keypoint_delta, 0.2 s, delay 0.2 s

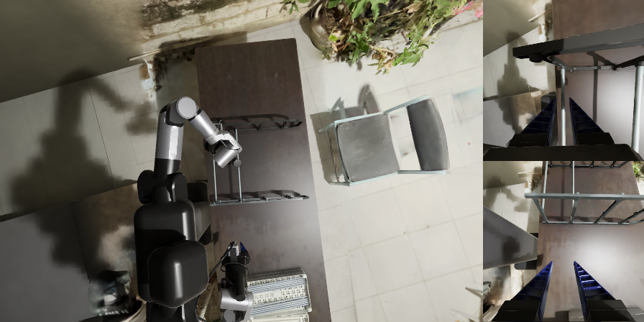R -34 1219 -308, -6 84 54, 100 1 10, 44. L -154 1320 180, -32 89 33, 95 31 7, 29. Camera 1428, -1 100 6, 100 1 0

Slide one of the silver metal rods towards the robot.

R500500500504500500496500500 L496512503496500500504502500
